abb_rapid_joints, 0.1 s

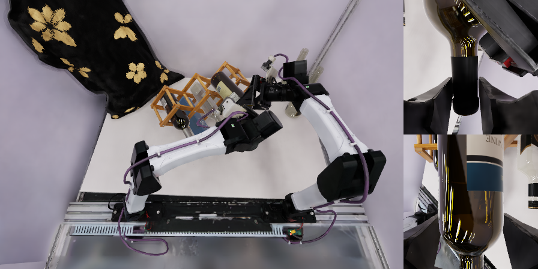R joints 8 89 83 -38 -44 20, 353 -122 270, 40 77 -50, 32 -63 -71, 73. L joints -70 116 115 -47 -46 -100, 277 -160 268, 84 -19 -51, 34 -55 76, 28. Camera -111 13 854, 49 3 -87, 1 -100 -3
T_ROB_R: MoveAbsJ [8.3,89.2,83.0,-38.2,-43.8,20.4], vmax, fine, tool0;
T_ROB_R: g_MoveTo 73.5;
T_ROB_L: MoveAbsJ [-70.0,115.7,115.5,-46.7,-46.2,-100.3], vmax, fine, tool0;
T_ROB_L: g_MoveTo 28.2;

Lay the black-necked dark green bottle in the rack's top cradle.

T_ROB_R: MoveAbsJ [11.2,101.2,96.2,-34.0,-41.4,23.9], vmax, fine, tool0;
T_ROB_R: g_MoveTo 32.3;
T_ROB_L: MoveAbsJ [-62.1,112.6,109.2,-31.6,-39.3,-87.6], vmax, fine, tool0;
T_ROB_L: g_MoveTo 0.0;
